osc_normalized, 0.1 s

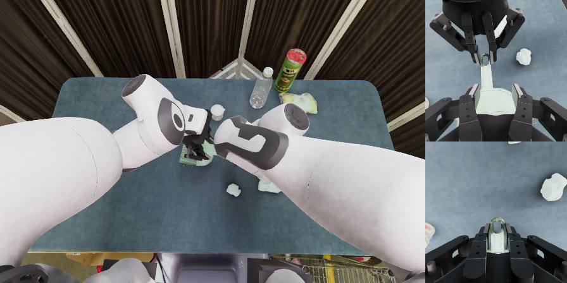R 424 -60 102, 4 35 -94, -99 12 0, 19. L 416 22 150, -10 -49 -86, -98 19 0, 46. Camera 160 -1 851, 37 1 -93, 7 -100 1

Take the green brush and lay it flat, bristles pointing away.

[0.001, -0.005, 0.000, 0.000, 0.000, 0.000, 1.00, 0.000, 0.000, 0.000, 0.000, 0.000, 0.000, -0.08]
